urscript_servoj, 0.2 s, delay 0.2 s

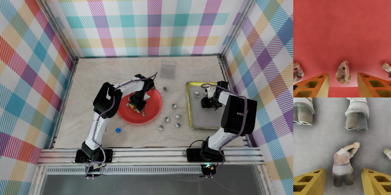R joints -17 95 45 -22 -8 -19, 315 -379 18, 33 4 -94, 7 -100 -1, 42. L joints -39 130 98 -74 -3 -1, 288 84 24, -18 22 -96, -64 -77 -5, 34. Camera -168 -3 946, 50 2 -86, -1 -100 -2
servoj([-0.2956, 1.6510, 0.7935, -0.3883, -0.1388, -0.3376]) # right
rq_move(140) # right
servoj([-0.6844, 2.2621, 1.7142, -1.2992, -0.0549, -0.0087]) # left
rq_move(163) # left

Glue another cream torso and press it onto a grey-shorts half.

servoj([-0.2956, 1.6438, 0.7998, -0.4020, -0.1388, -0.3377]) # right
rq_move(139) # right
servoj([-0.6844, 2.2621, 1.7194, -1.2992, -0.0550, -0.0087]) # left
rq_move(176) # left
